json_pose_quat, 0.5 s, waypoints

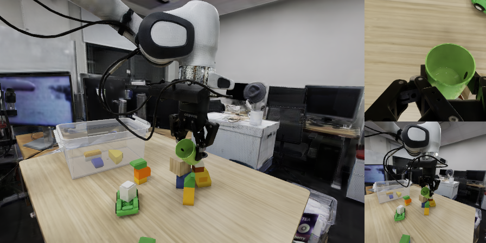R 498 -351 169, -4 1 -100, 5 100 1, 53. Camera 135 -585 356, 79 57 -23, 59 -80 5
{"arm": {"position": [0.498, -0.351, 0.169], "rotation": [0.018, -0.026, -0.999, -0.006], "gripper": 0.053}}

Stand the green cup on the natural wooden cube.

{"arm": {"position": [0.532, -0.324, 0.188], "rotation": [0.201, 0.354, -0.910, 0.079], "gripper": 0.013}}
